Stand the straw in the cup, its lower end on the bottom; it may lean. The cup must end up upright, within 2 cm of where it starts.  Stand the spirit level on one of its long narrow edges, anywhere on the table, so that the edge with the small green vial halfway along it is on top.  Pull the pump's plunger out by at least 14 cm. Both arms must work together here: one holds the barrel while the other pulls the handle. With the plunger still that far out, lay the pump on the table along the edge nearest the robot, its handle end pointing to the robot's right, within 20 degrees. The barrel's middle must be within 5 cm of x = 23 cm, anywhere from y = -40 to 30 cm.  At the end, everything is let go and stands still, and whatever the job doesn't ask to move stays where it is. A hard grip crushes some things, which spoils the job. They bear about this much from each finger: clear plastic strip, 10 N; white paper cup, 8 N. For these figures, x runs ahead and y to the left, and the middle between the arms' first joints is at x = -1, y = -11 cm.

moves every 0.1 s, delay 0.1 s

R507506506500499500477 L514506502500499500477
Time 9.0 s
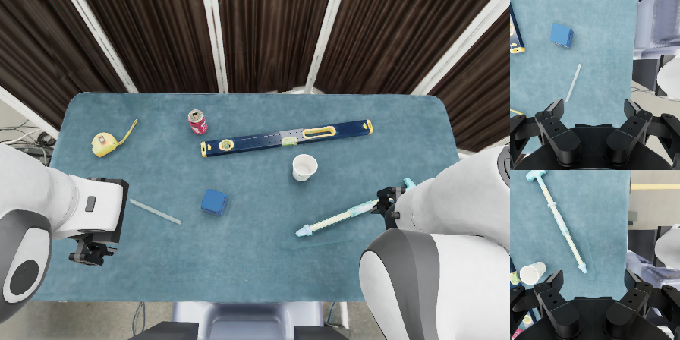C569 R562641273500600499496499400085e556554156 L435640277501600500499500400085e431555159

R515512511500497500477 L528512503500498500477
R526521519500496500481 L549520505500496500481
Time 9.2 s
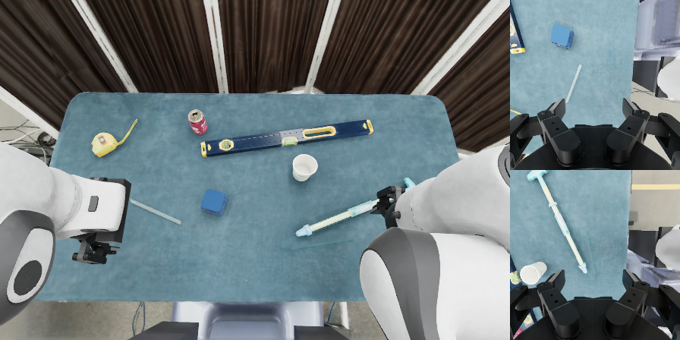C569 R563642274500600499497499400076e556553157 L438641277501600500500500400076e431554159

R530524522500495500491 L556523507500495500491
R531524524500495500500 L559524508500495500500
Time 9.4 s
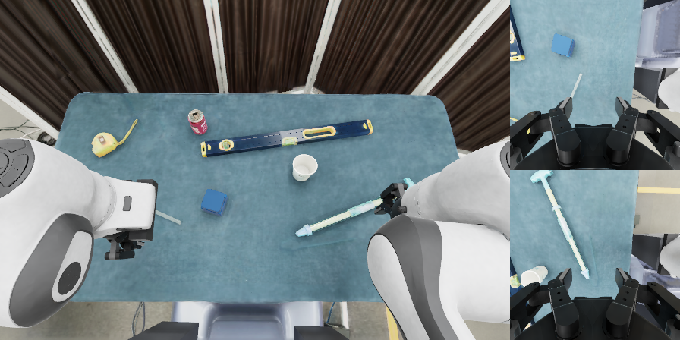C569 R569646278500600499500499400062e557551163 L448645278501600500503500400062e431553162

R531524523500495500500 L558524508500495500500
R531524524500494500500 L558523508500495500500
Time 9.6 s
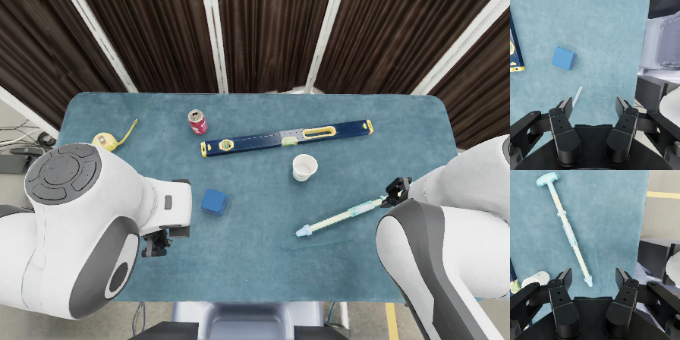C569 R575651282500600499504499400062e558549171 L460650279501600500507500400062e432551168

R531524523500494500500 L558523507499495500500
R530524523500495500500 L558524507499495500500
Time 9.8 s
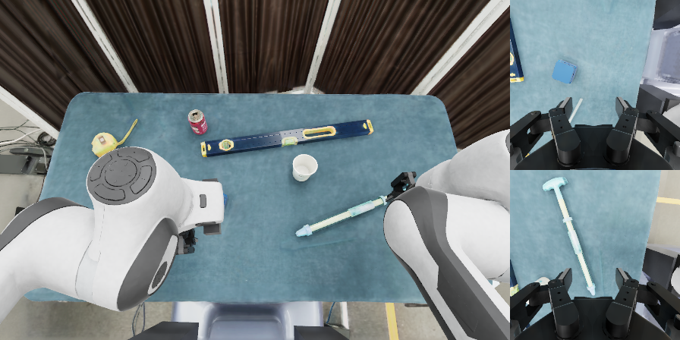C569 R581656287500600499508499400062e559547179 L472655280501600500510500401062e434549175

R531523523500495500500 L558524508500494500500
R531524523500494500500 L559523508500494500500
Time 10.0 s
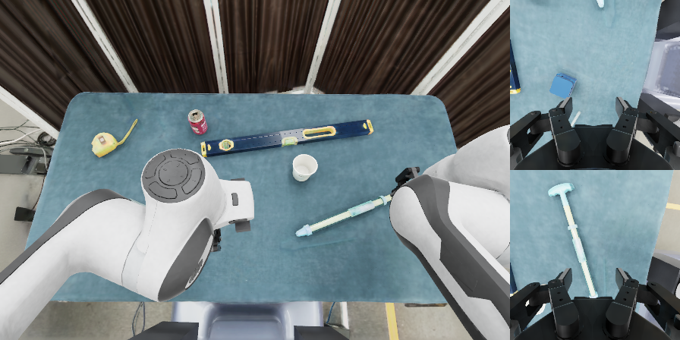C569 R587661291500600499512499401062e561547188 L484660282501600500514500401062e437547183

R530525523500495500500 L558523507500495500500
R528527523500495500500 L557523509500495501500
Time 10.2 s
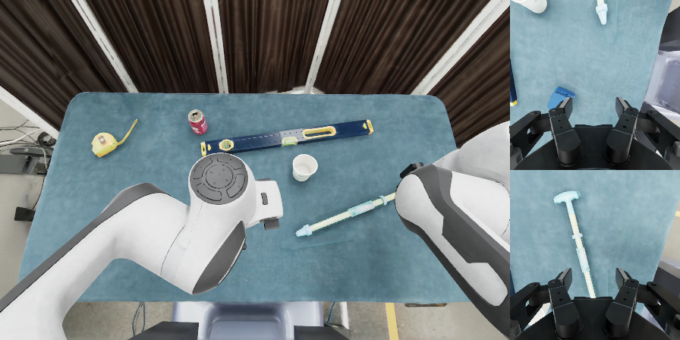C569 R594666296500600499516499401062e562547196 L496665283501600500518500402062e440547192

R528527523500495500500 L556525509500495501500
R528528522500495501500 L557527508500495501500
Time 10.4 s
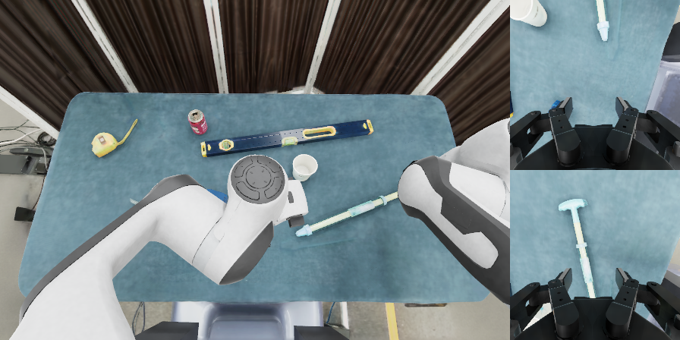C569 R600672300500600499520499402062e564548205 L507670284501600500521500402062e444548203

R528528522500494501500 L556528508500495500500
R527530521500494501500 L554530508500495500500
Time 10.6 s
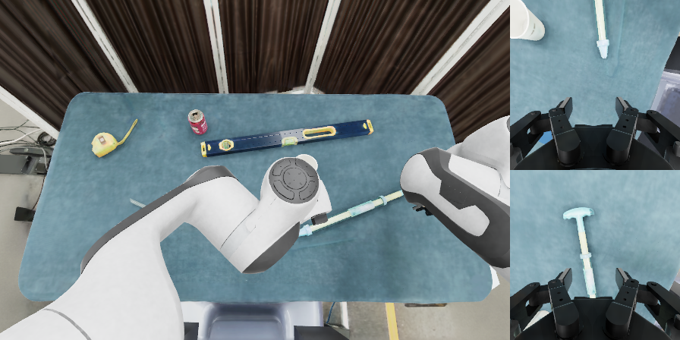C569 R605677304500600499524499403062e565550214 L519675285501600500525500403062e447550214

R525531521501495500500 L554531508500495500500
R524533519501495500500 L552534508500495501500
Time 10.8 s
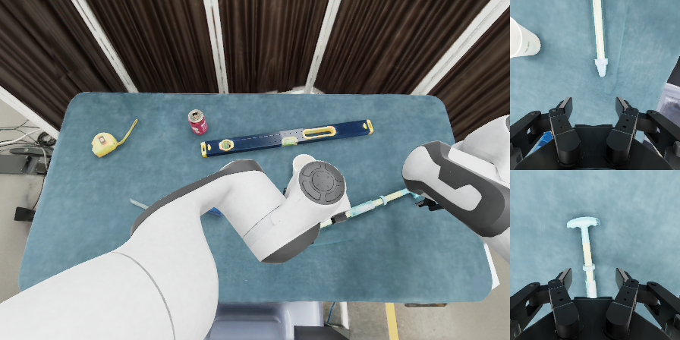C569 R611683308500600499528499404062e567553223 L530682287501600500528499404062e451555225

R523533518500495500500 L551537508500495501500
R519530516500496501500 L542534507500496501500
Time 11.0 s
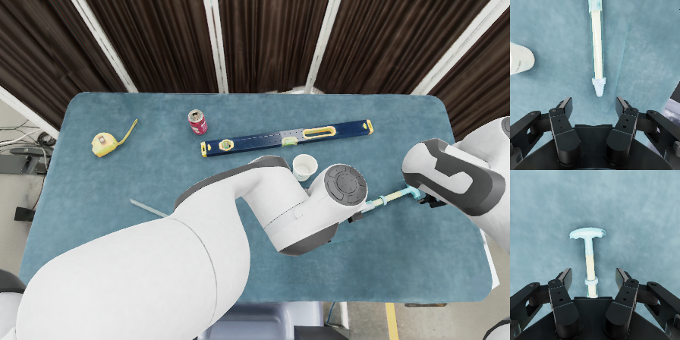C569 R616690312500600500531500405062e569557230 L541689288501600499532499405062e457561234

R515526514500496501500 L533529507500496501500
R508517509501497501500 L519518506
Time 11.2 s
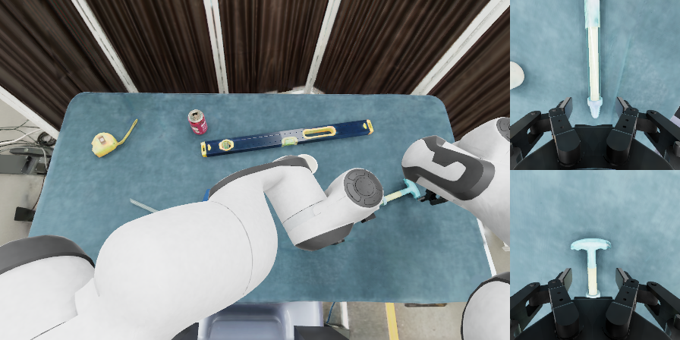C569 R620696315500600500534500406062e571561236 L549696289501600499534499406062e463568240

R505511505 L513512504
R502504503 L505506502
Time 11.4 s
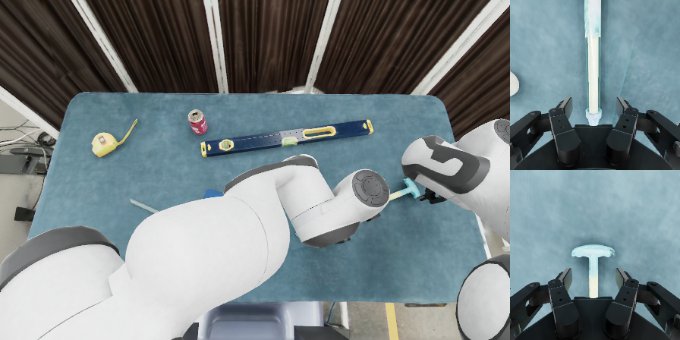C569 R621699316500600500536500407062e573564239 L553699289500600499536499407062e466571242

R501502501 L502502501
hold
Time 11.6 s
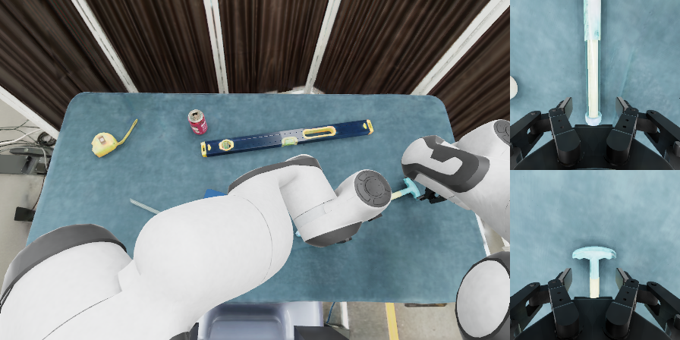C569 R622700317499600500536500407062e573564239 L554700290500600499536499407062e467572243

hold
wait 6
R499510499500500500482 L498510500500499500488
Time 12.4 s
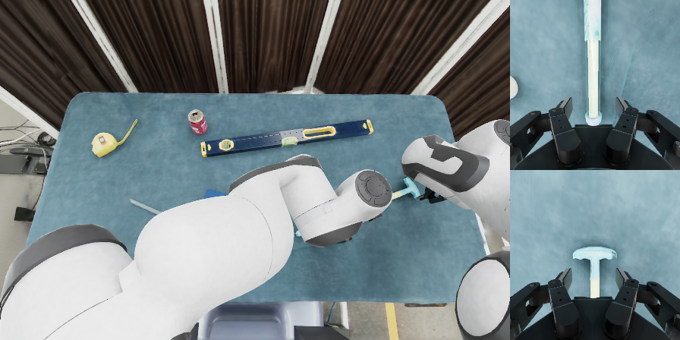C569 R622700317499600500536501407062e573564240 L554700290500600499536499407062e467572243

R498520498500500500482 L497520500500500500488
R498526499500500500486 L498526500500500500492
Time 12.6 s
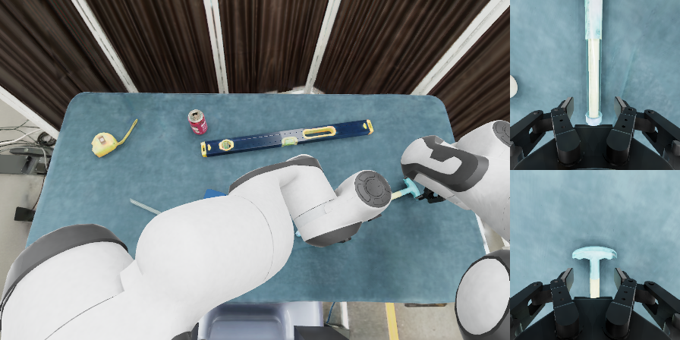C569 R621702316499600500536500407053e574565241 L553702290499600499536500407054e468573243

R499524499 L499524500
R500514501 L500514501
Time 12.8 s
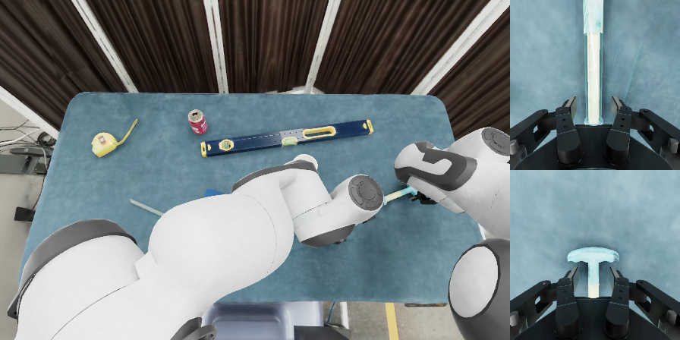C569 R621708316499600500536500407044e574568243 L553708290499600499536499407050e469576245

R500509501 L501509501
R500505501 L501506501
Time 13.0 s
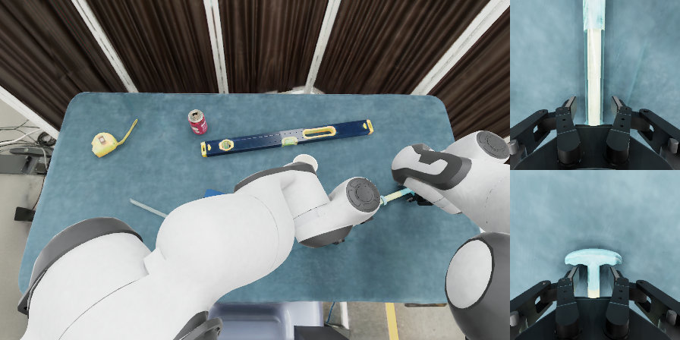C569 R621711316499600500536500407044e575569245 L552711290499600499536500407050e470577246

R500503500 L501504501
R500501500500500499460 L501502500501500499460
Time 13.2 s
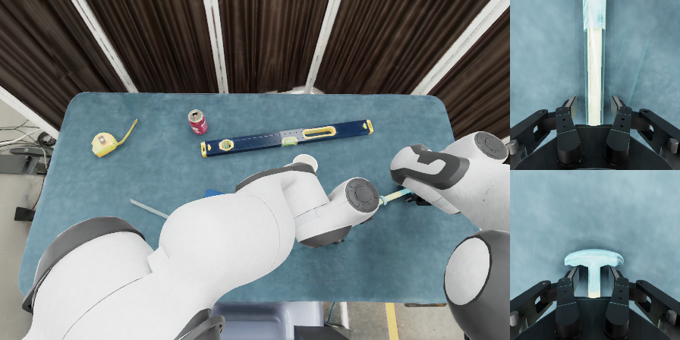C569 R621712316499600500536500407044e575570245 L553712290499600499536500407050e470578246

R500500500500500499460 L501501500501500499460
R500501500500500500461 L500501499500500500460
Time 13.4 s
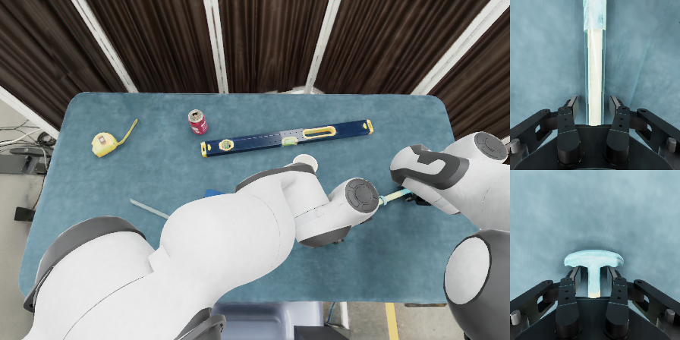C569 R621712316499600500536500407034e575570245 L553712290500600500536500407041e470578246

R501501499500500500470 L499500500500500500464
R501500499500500500481 L500500500500500500475
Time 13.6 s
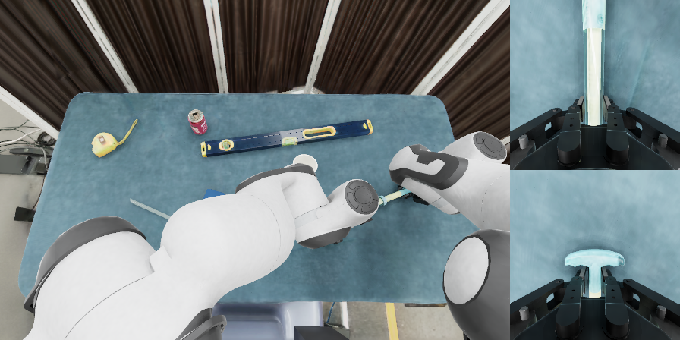C569 R621712316499600500536500407018e575570245 L553712290500600500536500407025e470578246

R500500500500500500484 L500500500500500500476
R500500500500500499484 L500500500500500500476
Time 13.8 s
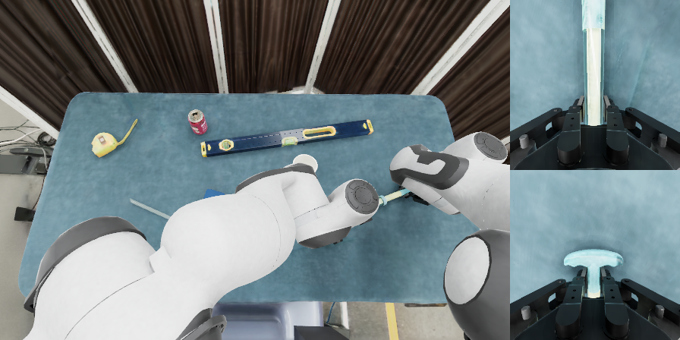C569 R621712316499600500536500407016e575570245 L553712290500600500536500407024e470578246

R500500500500500499484 L500500500500500500476
R502496498 L498495498
R503491495500501500490 L497490496500501500490
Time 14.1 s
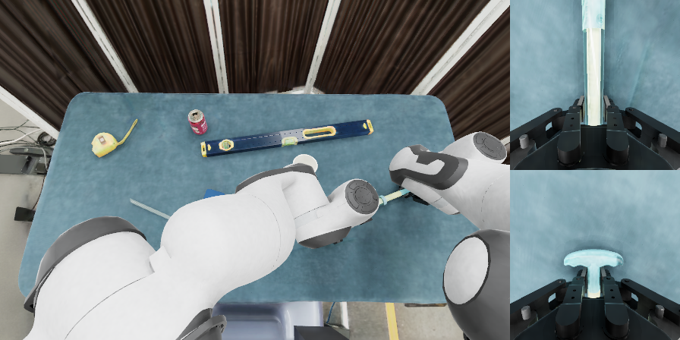C569 R621712316499600500536500407016e575570245 L553712290500600500536500407024e470578246

R508488485500503500490 L492487488500503500490
R512488478499505500490 L487488482499505500490
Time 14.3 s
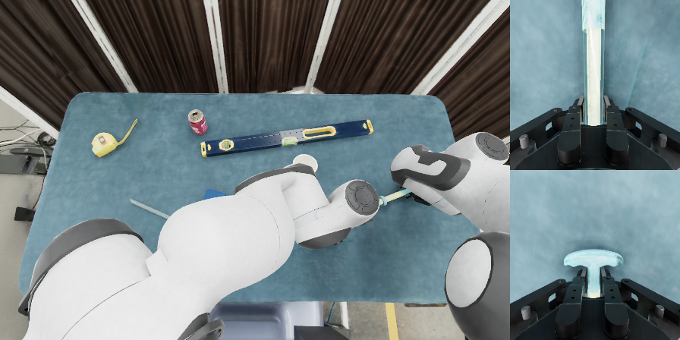C569 R622710315499600500535501406016e575569244 L552710289500600500535501406024e470576245

R517493466499506500490 L479493473499506500490
R520495460500507500490 L475496469499507500490
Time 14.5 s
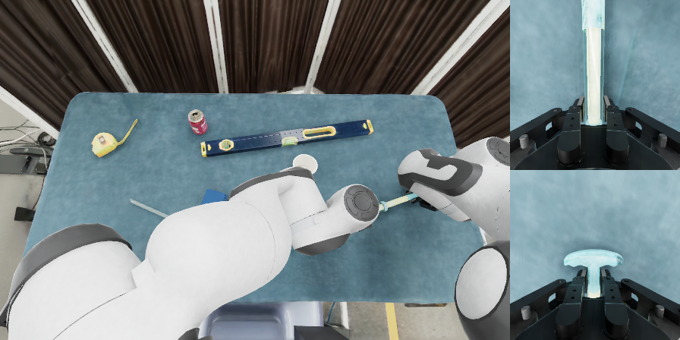C569 R624708310499600500531500405016e576566241 L549708285499600500531500405024e468572242

R523496451500508500490 L472498464500508500490
R524496446501509500490 L472498463500509500490
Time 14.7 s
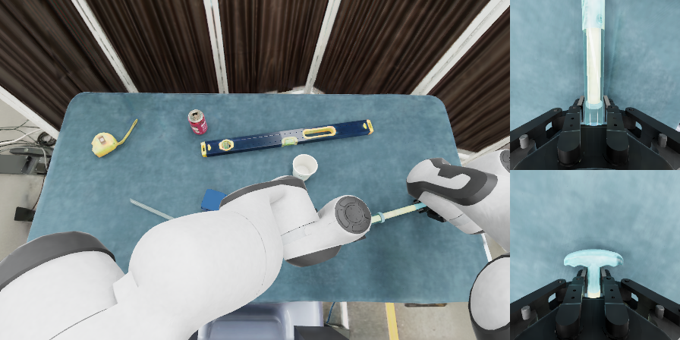C569 R629708301499600499526499403016e577564238 L545707278500600500526500403024e465569239

R523498444501509500490 L471500464500509500490
R522499443501509500490 L471501465500509500490
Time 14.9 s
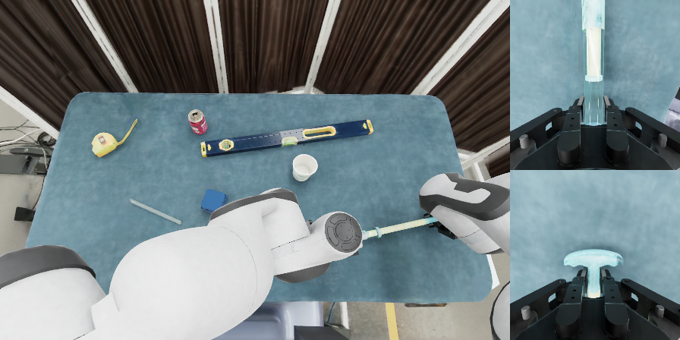C569 R634708289499600499519500402016e578562233 L539707271500600500520500402024e463565236

R519501447500507500490 L474503468500507500490
R517502451500506500490 L477504471500506500490
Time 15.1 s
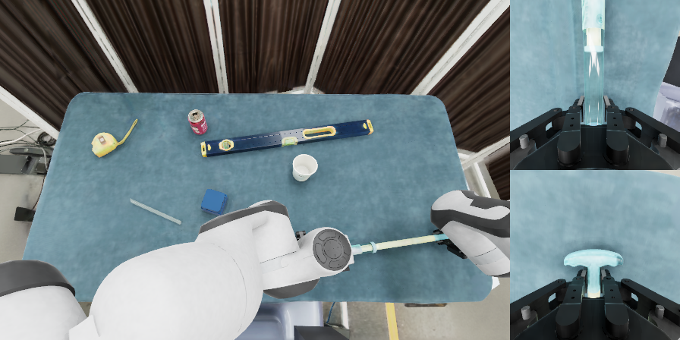C569 R638708277499600500513500401016e580560229 L534707264500600500513500401024e461562232

R512504462500505500490 L482506478500505500490
R510505469501504500490 L485507484500504500490
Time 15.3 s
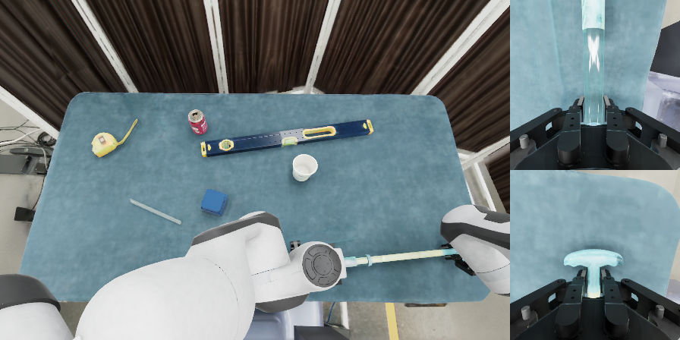C569 R641709268499600499509499400016e582559226 L530708258500600500509500400024e459560230

R506505482 L491507491
R503506490501502500490 L494507495500502500490
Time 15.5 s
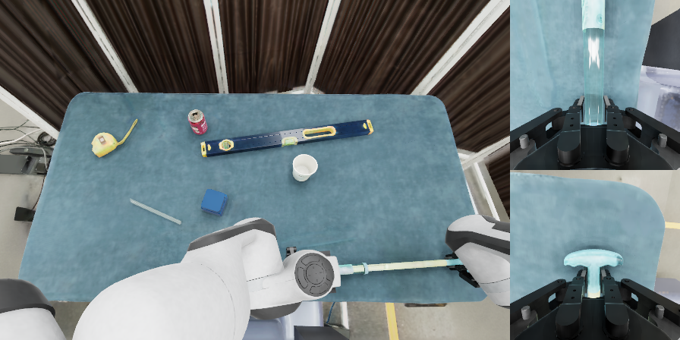C569 R643710262499600500506500400016e583559225 L527710255500600500507500400024e459559229

R500505498 L498505499
R500504500 L499505501
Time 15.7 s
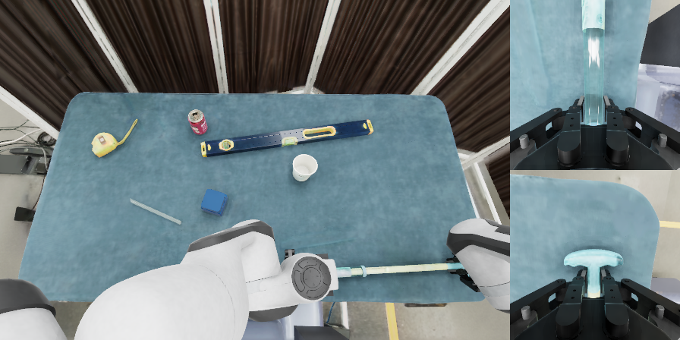C569 R644711260499600500505500400016e584559225 L526711254500600500506500400024e459560229

R501501501 L500502500
hold
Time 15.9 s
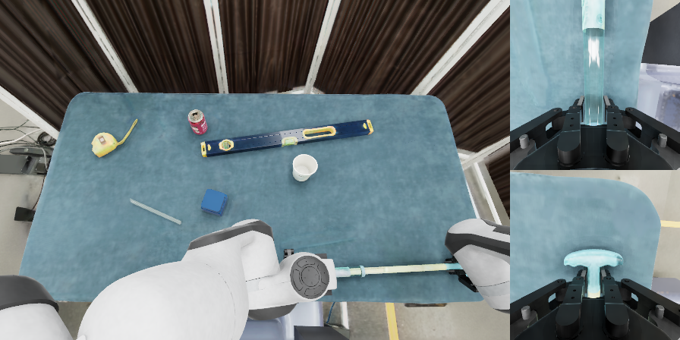C569 R643712260499600500505500400016e584559226 L526712254500600500505500400024e460560230

hold
hold
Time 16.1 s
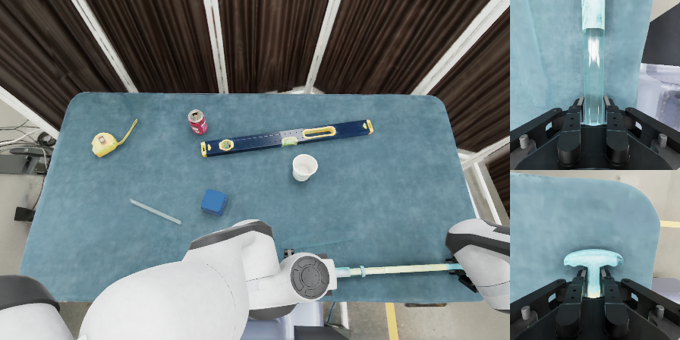C569 R644712260499600500505500400016e584559225 L526712254500600500505500400024e460560230

hold
hold
hold
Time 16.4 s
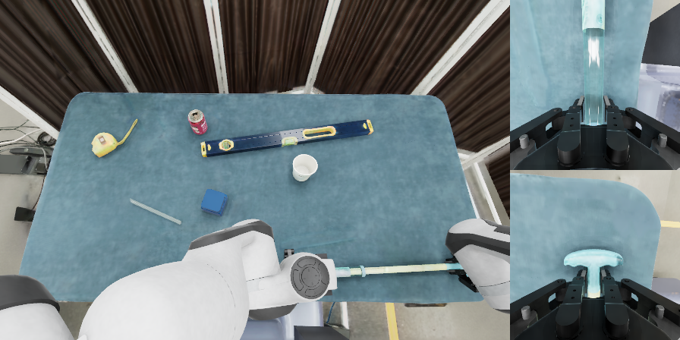C569 R644712260499600500505500400016e584559225 L526712254500600500505500400024e460560230

R500500501500500500526 L500500500500500501518
R500500501500500500526 L500500500500500501518
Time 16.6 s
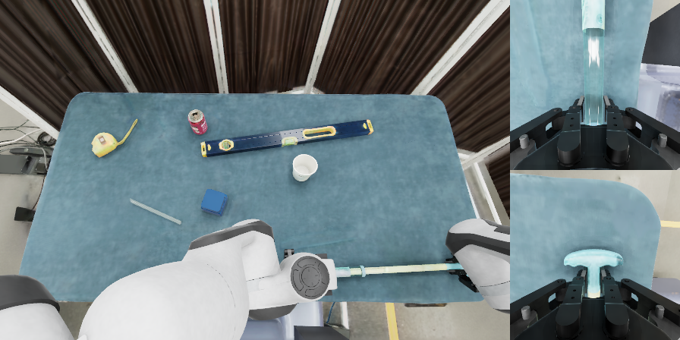C569 R644712260499600500505500400016e584559225 L526712254500600500505500400024e460560230

R500484501500500500526 L500486500500500501518
R499468499499499500516 L502471500500500499509
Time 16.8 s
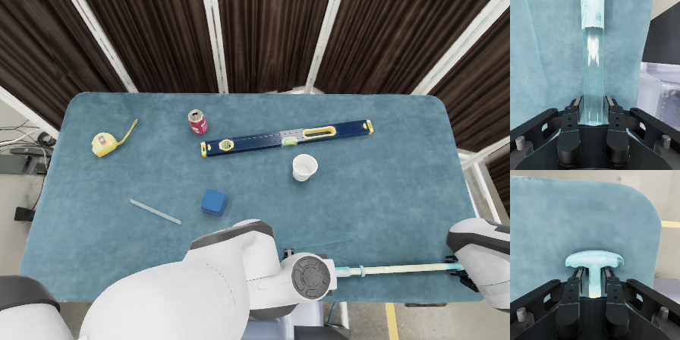C569 R644711261500600500505500400031e584559225 L526711254499600500505500400037e459559229

R486448505504495503519 L494459517500500500532
R474441511509491505512 L487460532500499500532
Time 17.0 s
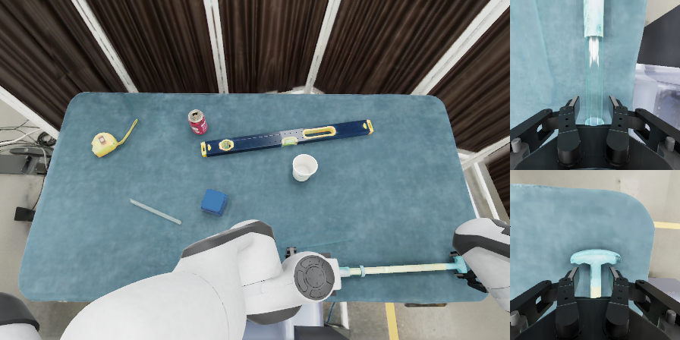C569 R644703262500600501506501400044e580555219 L527704255500600500505500400042e456557225

R463446516511489506509 L484471547499499500532
R461452519511490505500 L484480550499500500522
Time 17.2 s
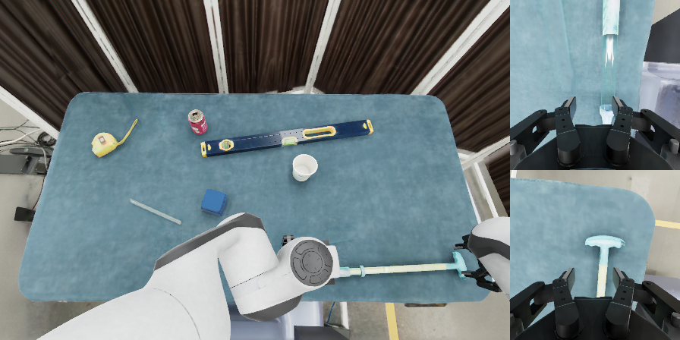C569 R638691265496600509513509401054e574550208 L523697263500600501506501400056e452553221

R454461524511490506500 L485490552499500500513
R450465527511489506500 L484495555
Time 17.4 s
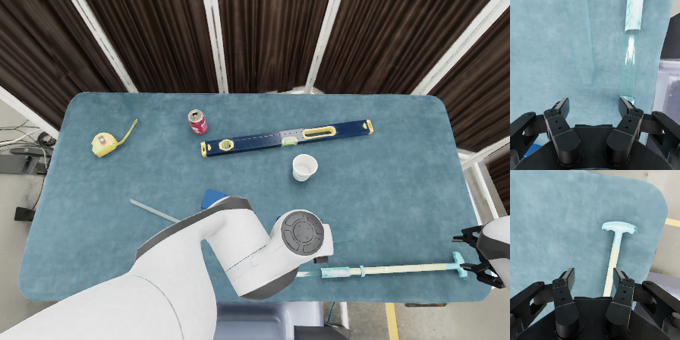C569 R630681270492598516520517404054e568548198 L520693274500600501507501400072e450553222

R446472528511489506500 L484501556
R446475529511489505500 L484501556
